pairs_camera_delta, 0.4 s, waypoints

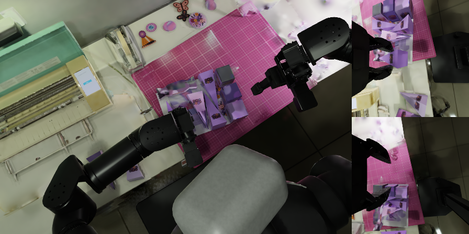R 314 -96 1022, 1 21 98, -93 35 -7, 84. L -1 25 1065, -8 3 100, -94 34 -9, 43. Camera 1140, 0 -21 -98

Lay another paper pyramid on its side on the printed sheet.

R: position x=+0 y=+0 z=+0 grip=+1 | L: position x=+1 y=+7 z=+25 rotation rx=-0.2 ry=+0.2 rz=+0.1 grip=-3
